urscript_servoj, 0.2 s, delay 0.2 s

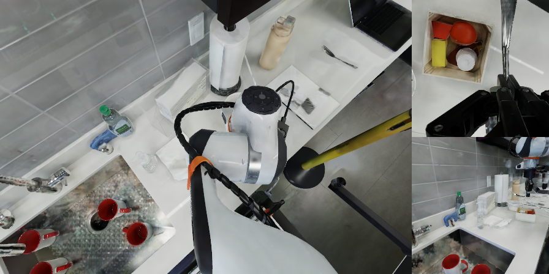R joints -50 -21 11 -152 4 128 -71, 297 -243 201, -4 1 -100, -47 88 3, 7. Camera 229 -60 849, 26 -21 -94, -61 -79 0
servoj([-0.8718, -0.3749, 0.1975, -2.6553, 0.0692, 2.2423, -1.2470])
rq_move(235)

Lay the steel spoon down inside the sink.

servoj([-0.7553, -0.4824, 0.2183, -2.7778, 0.1332, 2.2967, -1.2830])
rq_move(255)
